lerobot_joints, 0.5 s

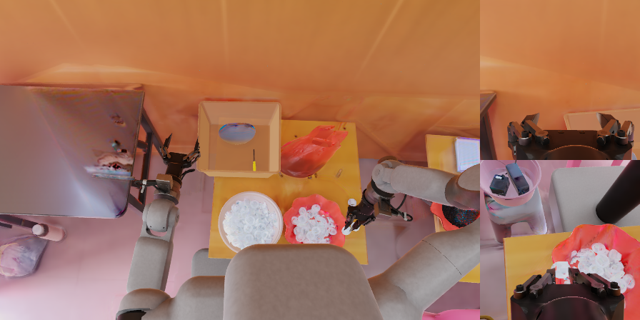R joints 52 41 -143 95 -32 45 -6, 249 -357 128, -37 20 -91, 17 97 14, 19. L joints 76 -73 -27 -116 -17 23 -2, 539 207 279, 96 -15 -26, -15 -99 1, 88. Camera 80 26 1328, 34 0 -94, -1 -100 0
{"right_j1.pos": 52.2, "right_j2.pos": 41.1, "right_j3.pos": -143.2, "right_j4.pos": 95.2, "right_j5.pos": -32.3, "right_j6.pos": 45.1, "right_j7.pos": -5.9, "right_grip.pos": 22, "left_j1.pos": 76.1, "left_j2.pos": -73.1, "left_j3.pos": -26.9, "left_j4.pos": -115.8, "left_j5.pos": -17.2, "left_j6.pos": 22.8, "left_j7.pos": -1.8, "left_grip.pos": 100}

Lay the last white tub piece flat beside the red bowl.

{"right_j1.pos": 41.9, "right_j2.pos": 50.3, "right_j3.pos": -151.1, "right_j4.pos": 81.1, "right_j5.pos": -44.1, "right_j6.pos": 46.6, "right_j7.pos": 19.0, "right_grip.pos": 15, "left_j1.pos": 76.1, "left_j2.pos": -73.1, "left_j3.pos": -26.9, "left_j4.pos": -115.8, "left_j5.pos": -17.2, "left_j6.pos": 22.8, "left_j7.pos": -1.8, "left_grip.pos": 100}
